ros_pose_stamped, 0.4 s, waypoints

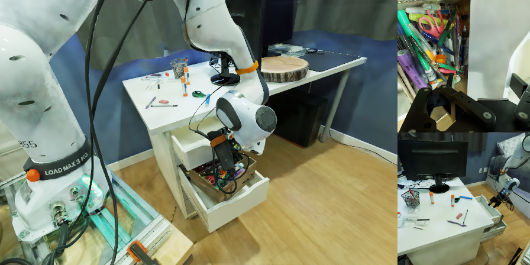R 479 -101 -106, 23 60 -76, 26 72 64, 88. Camera -33 -487 432, 58 59 -57, 66 -74 -9
pose: {position: {x: 0.4789, y: -0.1015, z: -0.1060}, orientation: {x: 0.162, y: 0.925, z: 0.337, w: 0.066}}
gripper: {position: 0.0882}

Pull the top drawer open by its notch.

pose: {position: {x: 0.4482, y: -0.1656, z: -0.1066}, orientation: {x: 0.172, y: 0.960, z: 0.219, w: 0.038}}
